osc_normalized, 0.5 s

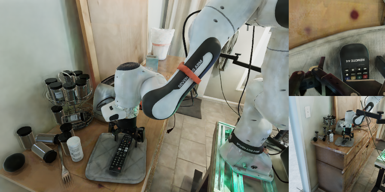R 465 270 6, 2 0 -100, -98 -18 -2, 88. Camera 242 610 498, 35 -77 -53, -89 -45 7

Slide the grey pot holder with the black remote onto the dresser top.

[0.056, -0.068, -0.001, -0.005, 0.003, 0.004, -1.00]
